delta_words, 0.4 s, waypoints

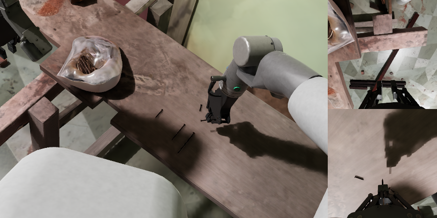R 259 841 470, -8 100 -3, 25 -1 -97, 1. L -207 765 550, 1 100 0, -63 0 -78, 18. Camera 876, 15 86 49, 98 -17 0

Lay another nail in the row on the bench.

R left 21 up 6 tipaway 1 cw 31 close 1 L tipaway 0 open 1
